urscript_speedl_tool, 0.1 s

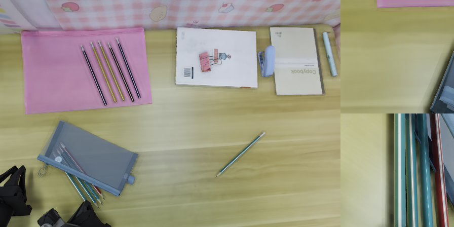R -169 599 -123, -21 80 57, 79 -21 58, 6. L -313 555 -37, -4 65 76, 100 0 4, 14. Camera 624, 6 98 18, 100 -6 0

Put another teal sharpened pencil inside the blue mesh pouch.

speedl(in_tool([0.000, 0.000, 0.000, 0.00, 0.00, 0.00]), a=5) # right
rq_move(250) # right
speedl(in_tool([0.000, 0.000, 0.000, 0.00, 0.00, 0.00]), a=5) # left
rq_move(219) # left
